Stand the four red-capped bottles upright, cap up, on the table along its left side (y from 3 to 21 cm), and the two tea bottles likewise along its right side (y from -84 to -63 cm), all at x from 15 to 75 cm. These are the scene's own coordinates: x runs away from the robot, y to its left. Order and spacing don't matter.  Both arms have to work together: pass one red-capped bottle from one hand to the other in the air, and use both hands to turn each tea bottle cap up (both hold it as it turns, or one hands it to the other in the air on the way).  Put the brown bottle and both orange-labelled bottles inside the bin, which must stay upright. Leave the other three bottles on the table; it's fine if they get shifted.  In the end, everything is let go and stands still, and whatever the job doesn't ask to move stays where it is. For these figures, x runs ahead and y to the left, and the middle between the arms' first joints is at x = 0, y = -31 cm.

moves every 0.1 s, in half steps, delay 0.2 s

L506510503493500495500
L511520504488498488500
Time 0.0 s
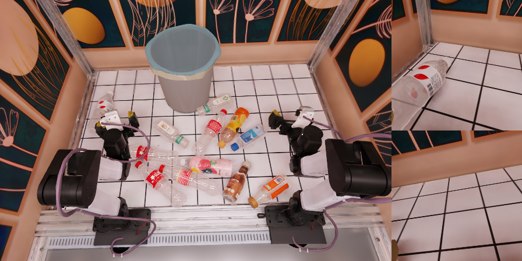C560 R583682379491517598599516506097 L418678369469516594595497531098

L528530513479498478493
L543524523479496470493
L554516529473492465490
L559522522468488462493
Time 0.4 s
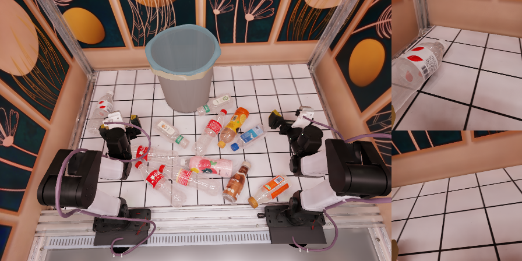C560 R583682379491517598599516506097 L421684369472526592595495531093

L563526509460482463489
L565528497453480464492
L566522483449476467500
L564518472446474471500
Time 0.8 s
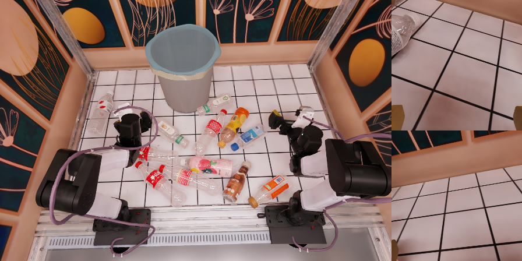C560 R583682379491517598599516506097 L433686375478545587593483533080

L564518458443470476500
L562524448440468482500
L557528437437466487500
L552524432439464492500
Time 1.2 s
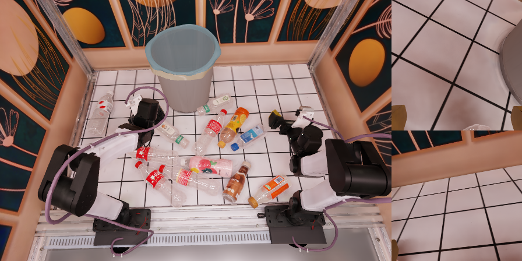C560 R583682379491517598599516506097 L448685376482565574587475543078

L548520431442462494500
L548518431446462495500
L544522434450462496500
L541524440454464498500
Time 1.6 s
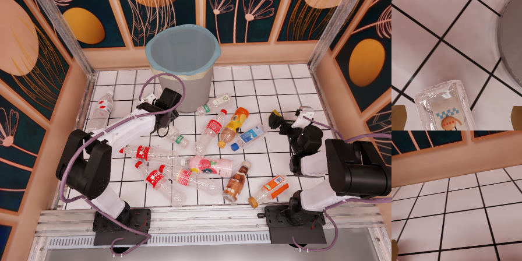C560 R583682379491517598599516506097 L461686372480582553578481559078

L527526450462468500500
L516526456467472503500
L499520459475480504500
L493510468481488505500
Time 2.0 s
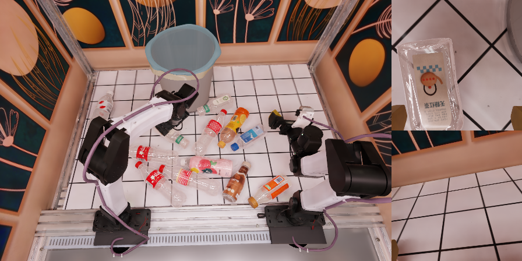C560 R583682379491517598599516506097 L470689369478591536568488572078

L491502472485494506500
L494500479489496504500
L493500483489498504500
L493500483491498505500
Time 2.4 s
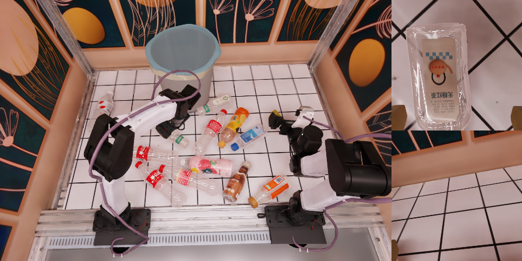C560 R583682379491517598599516506097 L470691367476592530564492576078

L494500485491498505500
L494502487493498505500
L497502491
L499502494
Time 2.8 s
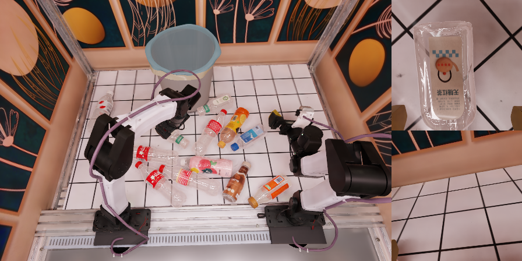C560 R583682379491517598599516506097 L470691366475593527563494577078

hold
hold
hold
hold
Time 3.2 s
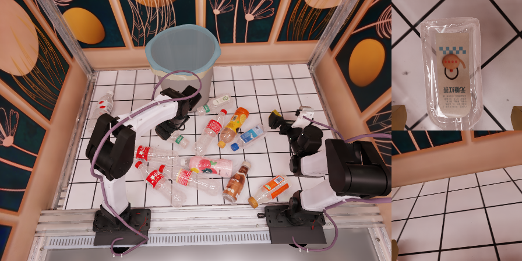C560 R583682379491517598599516506097 L469691365474593525563497578078

L495522517504500499500
L490544533509500495500
L481568537507500497500
L470588533
L465582527502500502500
L470570519502502500500
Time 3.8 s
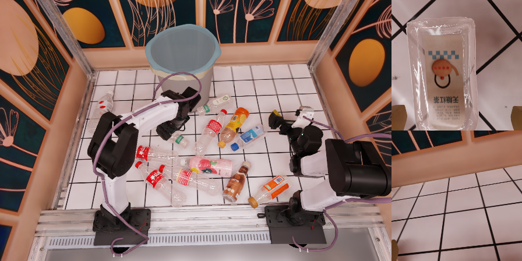C560 R583682379491517598599516506097 L469696367474593526563496578078

L483542519
L489524516504504499500
R498500500 L492516513
R494502499500496500500 L490514509
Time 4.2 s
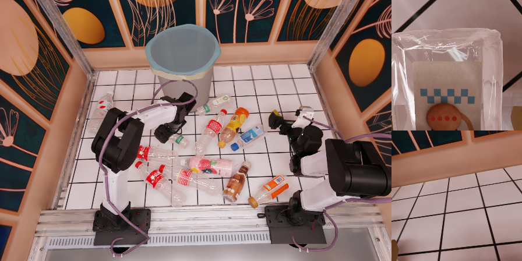C560 R583682379491517598599516506097 L465705368473593524562498578078

R489484492504490501500 L490512509
R482466485510486502500 L490512509
R473452477514478502495 L491512505502500500493
R466442472518474503500 L492510501502500500493
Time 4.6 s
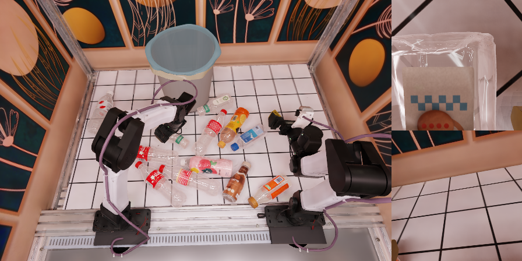C560 R583682378490517598598516507097 L465706369474593525563497578078

R463446465516470503493 L494506499500500502486
R458452460514466502495 L496502497500500502486
R457454456514464502493 L496478497500500500486
R453454455514462502495 L497458495502500500486
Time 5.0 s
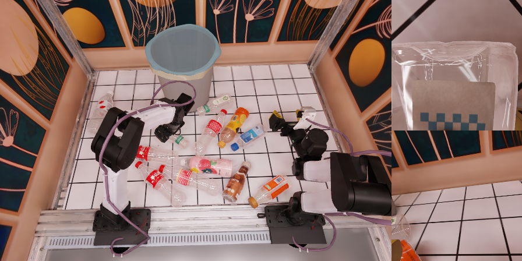C560 R579674374479509597597516519090 L464708369474593525563497578063

R451456453514462500500 L499428492504500499486
R450456449514460498500 L500398490505498497486
R452456447515460496500 L531366485512498490493
R453458445513462496500 L567344487519498481493
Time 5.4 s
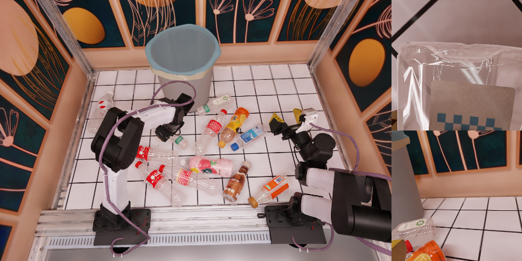C560 R573666368464501593592513536084 L464707368473593524563498578055

R453460443513462494500 L609344482524496466493
R453464441514464492500 L640354473522496455490
R459468444514466492500 L659364474516492442490
R461470445512468490500 L668366480511488433490
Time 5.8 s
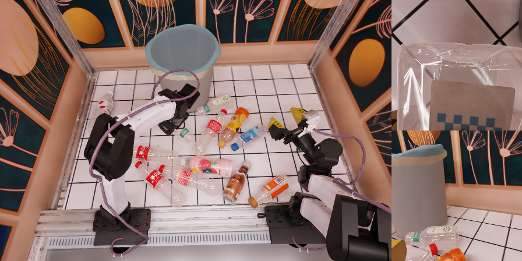C560 R567658360449492585585505552084 L474690369482593533563485576055

R464470447512470488500 L675368485507488424490
R466468450514472488500 L679378486503490421490
R471466458514478488500 L676396489495496422490
R473464467514482488500 L676412493490500425490
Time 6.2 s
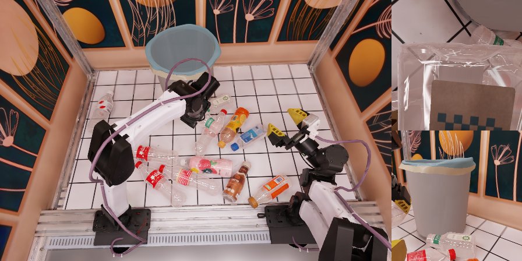C560 R561651351436487575577494564084 L499671369510590542553459574055

R479454478514488490500 L666420504492506430490
R482446489515492492500 L657416508495508432490
R483440507515498494500 L627420507500510443490
R479440519513500496500 L601426505502510454490
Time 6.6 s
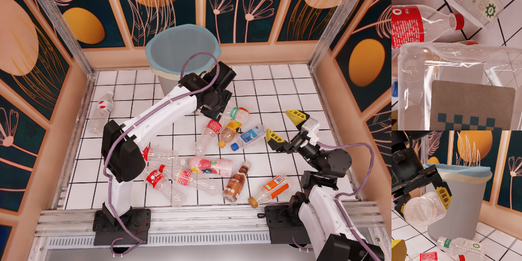C560 R558647346429485569571486569084 L522662369537584539539448576055

R470446533511504498500 L569440500502508466490
R464454545508506499500 L551448497502506474490
R467468549504508501500 L540454493503504480490
R476476547502510500500 L536454494505504481490
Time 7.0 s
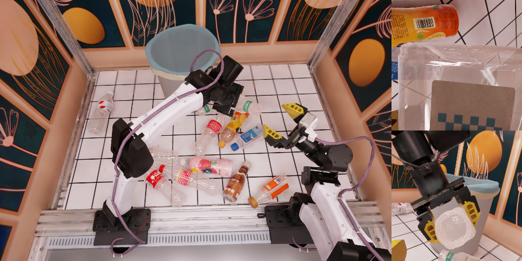C560 R552640347425482564566480572084 L532658371550578537533443576055

R492472533506512499500 L533456496505504483490
R503470521508510499500 L534456494505504483490
R508468514510510500500 L529460495505502485490
R506470511508508499500 L521472497504502489490
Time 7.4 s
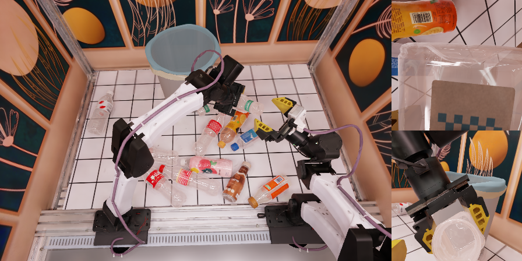C560 R547641352425485564566483573084 L533657371552577536531443576055

R504470511508508501500 L508486499
R505470509508506501500 L500492502
R503476507506504501500 L498494502
R501486504 L496496501
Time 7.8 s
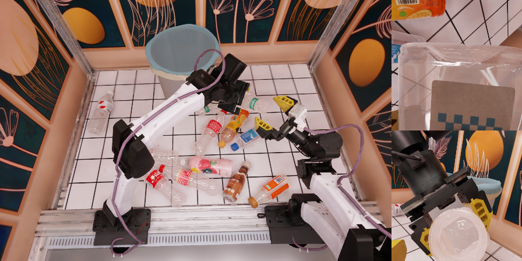C560 R548639353426484565567482572084 L537654371557573537529440574055

R500494502 L496496501
L496496501
L496496499
L496496499
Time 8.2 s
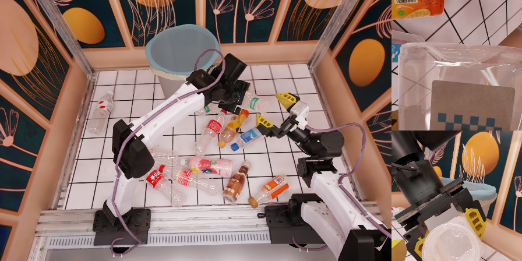C560 R548637354427482566569480570084 L537653371557573537529440574055

L496496499
L496496499
L498496498
L498498498
L498498498
L496498499
L496498499
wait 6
R488504508504502501500
R477508516506504499500
R472506522506504499500
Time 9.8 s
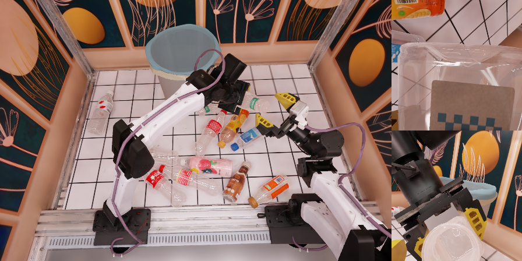C560 R548637354427482566568481570084 L537654370557573537529440574055

R480498525508506499500
R492488521510508502500
R502476511514508502500
R507478505512506502500
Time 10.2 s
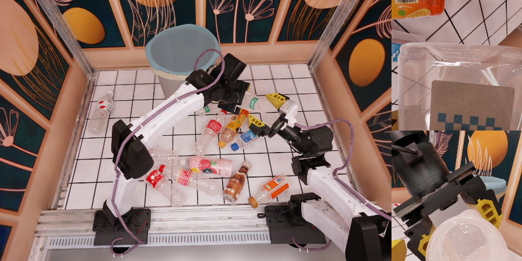C560 R542641356426486565567482572084 L537653370557573537529440574055

R506484503510504502500
R506484501510504502493
R506486501510504502493
R504490501508504499486
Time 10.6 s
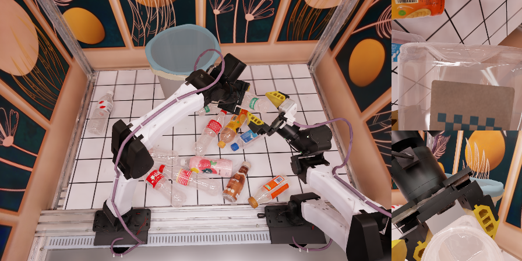C560 R542640357427484566568481571083 L537653370557573537529440574055

R504494503504502499486
R502500502502502500486
R502502502500500500486
R502502500500500500486
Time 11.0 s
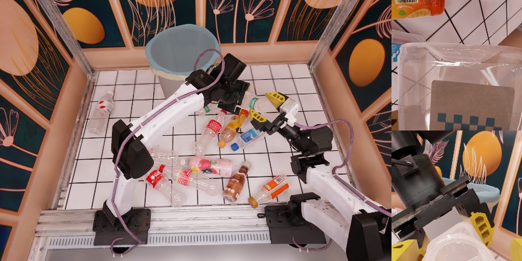C560 R543638357428481566569479569064 L537653370557573537529440574055

R500502500498500500486
R500502498498500500486
R500502498498500500486
R502502500498500500486
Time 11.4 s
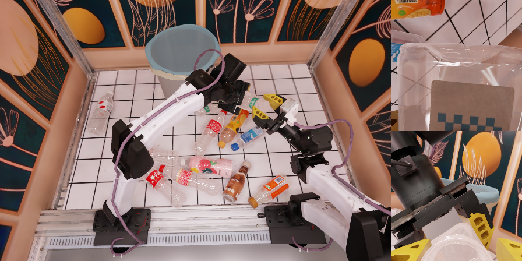C560 R542638357428481566569478569043 L537653370558573537529439574055

R500502500498500500486
R500502500498500500493
R500504500498500500493
R500502500498500500493 L498502498500500502525
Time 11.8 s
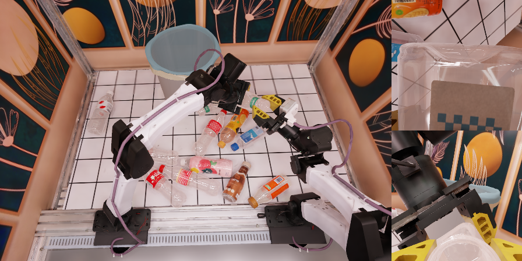C560 R542638357427481566569478569038 L537653371558572538528439574055

L496500497500500502525
R500500498500500500490 L496502497498500502517
R498496498502498500490 L496502497
R502498498504498501490 L486476487500500500500
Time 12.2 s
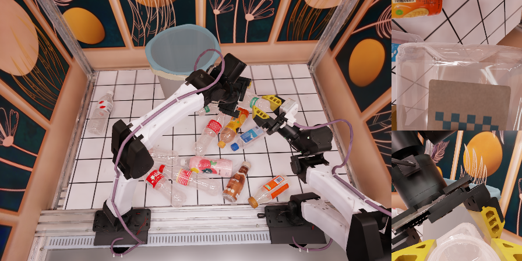C560 R542638357427481566569478569038 L537653371558572538528439574079

R504500499506498501490 L475448478502500498500
R513520508500500500490 L460414475509498495500
R516540515494500499490 L449392475514496492500
R542562540476510500490 L449408475525492498500
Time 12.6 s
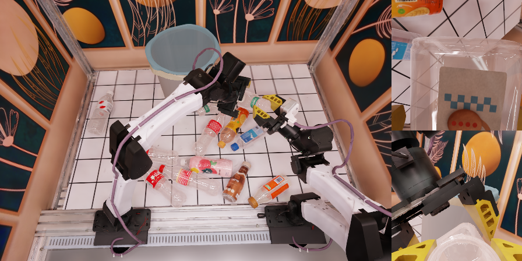C560 R543638358428481567569478569038 L536649369558572538528438574080

R564574555463520502490 L453436476529488507500
R595584575447536503490 L461476477536482516500
R613594588432544507490 L477494480543478520500
R636594594424556507490 L485506481549476521500
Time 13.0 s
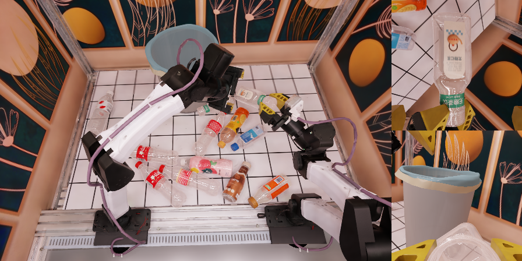C560 R552645365436488576577484562038 L527633363559565548524430567080

R653602591420564507490 L484500487558472516500
R666610575414568504490 L479494490561468510500
R670614559413568501490 L477490490564466507500
R670610539416566496490 L478488488560466502500
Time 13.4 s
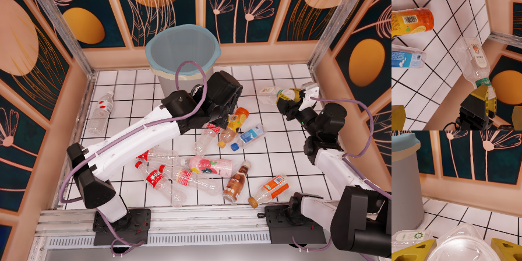C560 R574654380462514591592502539038 L524638354547562563530422555080

R666606524418562492490 L478492484559466500500
R650598511425554489490 L479500482551468499500
R637588503431546488490 L479506480545472498500
R602576495445532491490 L482502489535476496500
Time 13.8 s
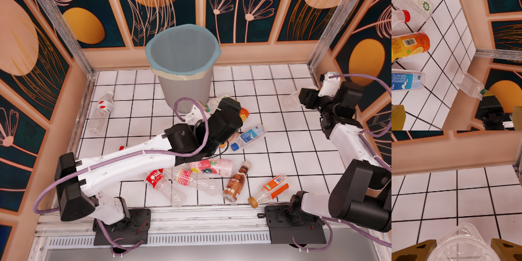C560 R602664390495548588600508502038 L521642346537547581531412537080

R575566490456522495490 L483500493529480497500
R539554488470512497490 L489488502521484495500
R518540491480506499490 L493484507515488494500
R507528495488502500490 L497482508511490496500
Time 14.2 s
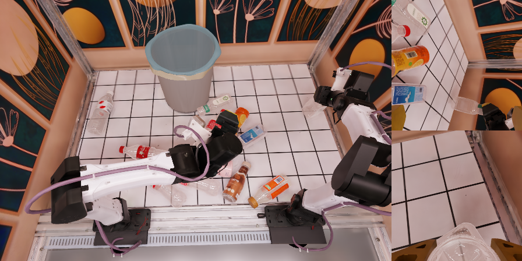C560 R619672391513567573598501482038 L518646341530535589530408526080

R504520501494500501490 L497488508509492497500
R501516504 L497494506506494499500
R501516506 L499496504506496499500
R501514506
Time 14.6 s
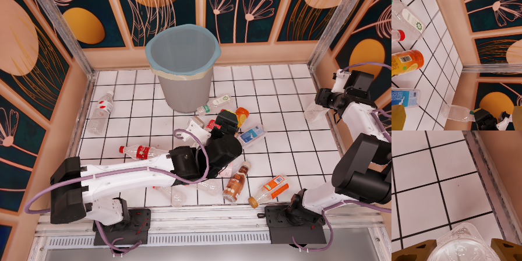C560 R621674390515571569598499480038 L518645342528531591527407524080

R501510504
hold
R500496502 L502504500
R500496502 L502506500
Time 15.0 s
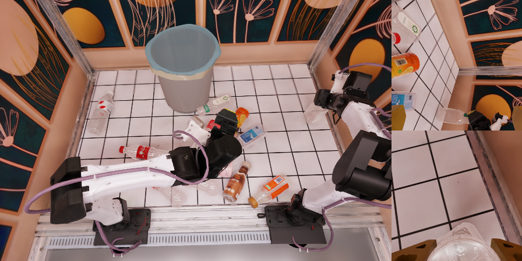C560 R621676390514573567598499480038 L518644342527529592526406522080

R500496502 L502506500
R500496502 L502506500
R502496502 L502506500
L502506500
R502496502 L502506500
L502506500
L502506500
L502506500
L502506500
L502506500
L500506500
L500506500
L502506500
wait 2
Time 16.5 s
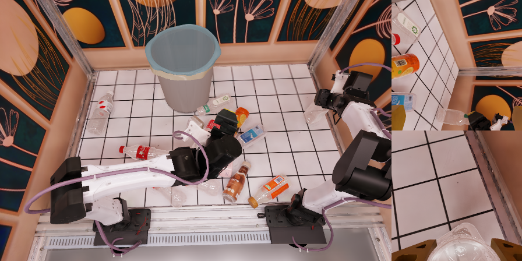C560 R621676390514572567598499480038 L518644342527529592526406521080

hold
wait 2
R499502504
R499506508502500500490
R497516508
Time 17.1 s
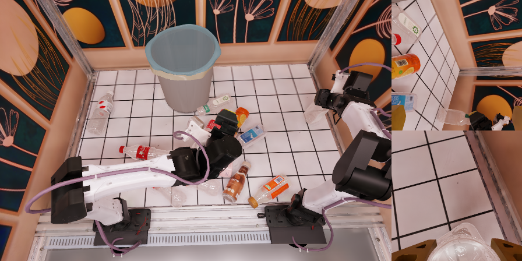C560 R621676390515572568598499480038 L518644342527529592527406522080

R493528507
R491534503
R490540498
R489544492493500505490
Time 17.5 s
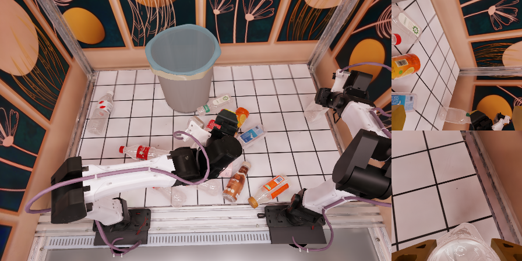C560 R622675392515570570598498480038 L518644342527529592527406522080

R488548488491500505490
R486544485491500505490
R486542485491500505490
R486538485491500505490
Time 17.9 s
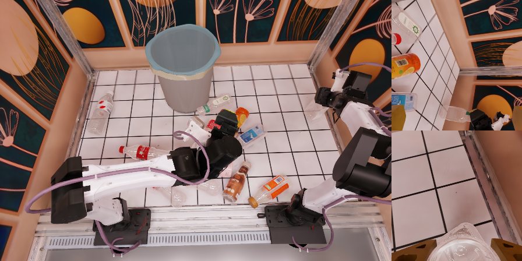C560 R622676393516569571598498480038 L518644342527529592527406522080

R486538485491500505490
R486538485491500507490
R486538485491500507490
R488532488491500505540
R490520490495500503540
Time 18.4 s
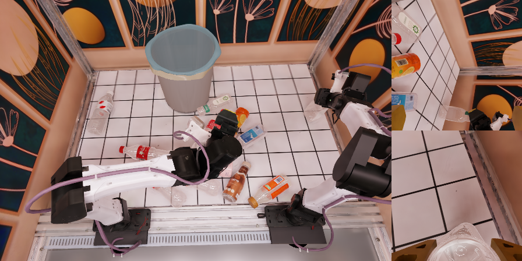C560 R622678392516570570598498480038 L518644342527529592527406522080

R493508495497502504525
R497504495
R499500496
R499500496
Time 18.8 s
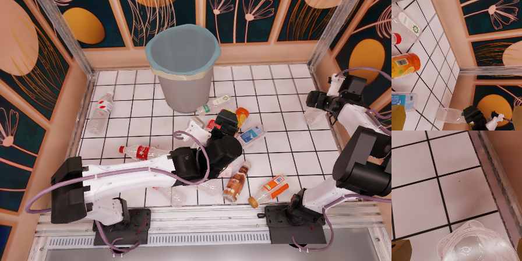C560 R620681391514572568598499480077 L518644342527529592527406522080

R498476487500500498500
R495448481505500497500
R491428470
R489408460
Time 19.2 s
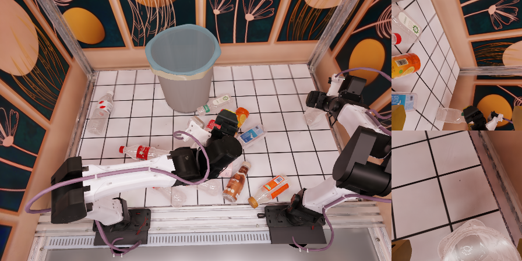C560 R620681391514572568598500480077 L518644342527529592527406522080

R489400447500500498500
R490398441496502501500
R483424420484512511500
R475456398474520524500
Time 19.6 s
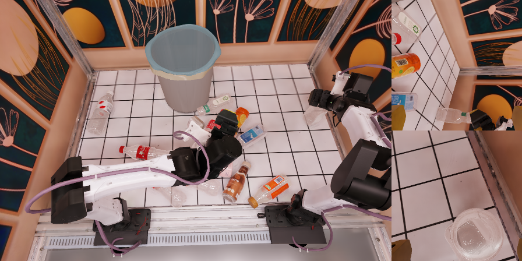C560 R618672386514571569598500480077 L518644342527529592527406522080

R457504373457532539500
R443536356445538549500
R427556346434546556500
R414560337427548559500
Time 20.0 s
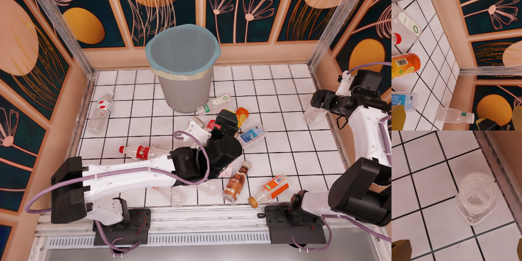C560 R614667374511580560595509471077 L518644342527529592527406522080

R401566333419550557505
R396570326411552556505
R392574321402554550500
R391578317394554549500
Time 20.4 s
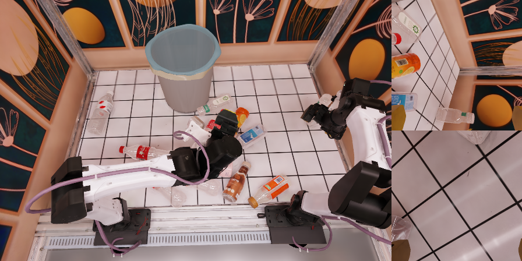C560 R602677356497595531583520447080 L518644342527529592527406522080

R398570324394550541500
R407554334397546533500
R426528362415536522500
R443510385430528517500
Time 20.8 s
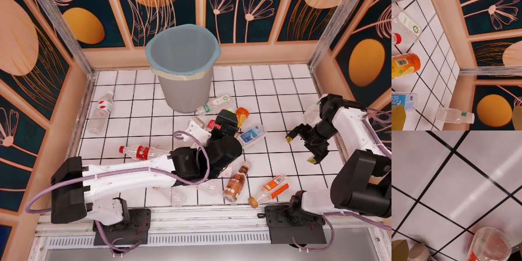C560 R588691335479597491565506424081 L518644342527529592527406522080

R463492417451520512500
R475482435464512510500
R481478444470508509500
R483476446472506507500
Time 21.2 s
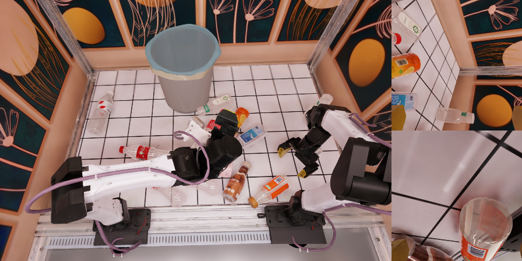C560 R581697325471592472555492417081 L518644342527529592527406522080

R483476446472504507500
R485476445472502507500
R486478449474502508500
R487480455477500506500
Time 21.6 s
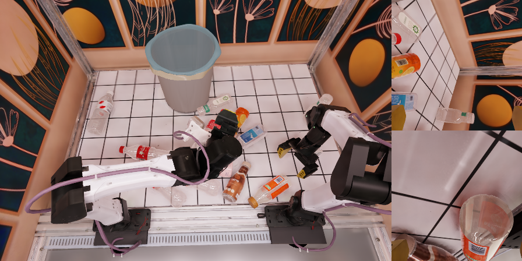C560 R581696324470591471553490416081 L518644342527529592527406522080

R490484462481500505500
R495488471485500504500
R495492479489500502500
R498494487494500501500
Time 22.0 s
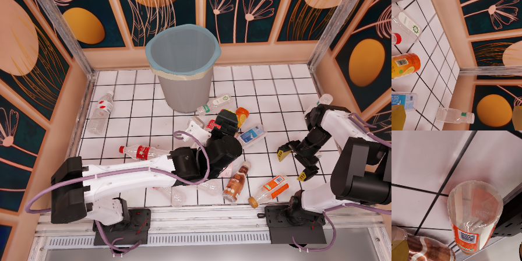C560 R579694320468588465553486417081 L518644342527529592527406522080

R499498494
hold
hold
hold
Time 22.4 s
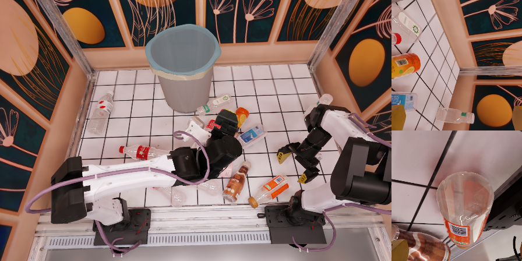C560 R579693318467586461553483417081 L518644342527529592527406522080

hold
R492528499504500501500
R483554495508502499500
R474574485508502499500
R473580491512502500500
R478570498514504498500
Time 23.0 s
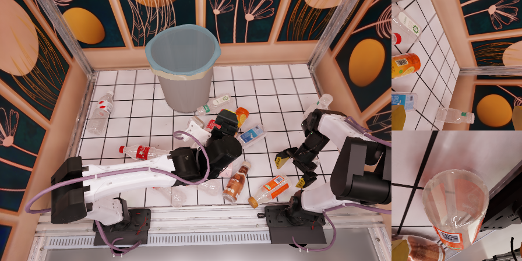C560 R577697313467584457554479418081 L518644342527529592527406522080

R483558505514504498500
R491540519516504499500
R496528526516502499500
R499518528516502499500 L498498500
